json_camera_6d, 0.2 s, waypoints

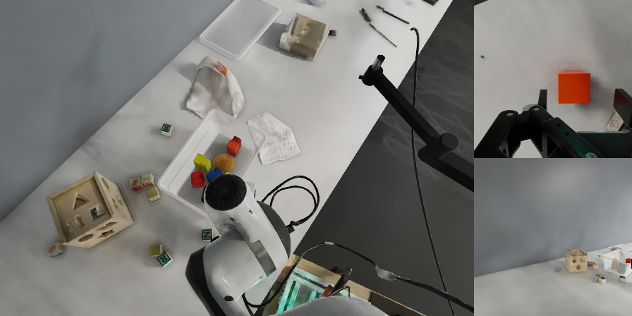R 10 217 741, 8 48 88, -84 51 -20, 71. Camera 845, 0 -38 -93
{"arm": {"position": [0.010, 0.217, 0.741], "rotation": [0.542, 0.717, -0.439, -0.837, 0.510, -0.201], "gripper": 0.071}}

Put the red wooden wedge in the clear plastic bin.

{"arm": {"position": [0.011, 0.228, 0.783], "rotation": [0.534, 0.718, -0.446, -0.841, 0.504, -0.197], "gripper": 0.070}}
